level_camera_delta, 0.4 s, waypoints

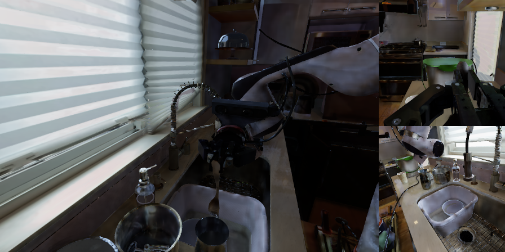R 56 187 301, -37 -6 -93, -93 0 37, 15. Camera 529, 0 34 94, 100 -1 0

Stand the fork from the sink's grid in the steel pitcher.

R498605506492502503485
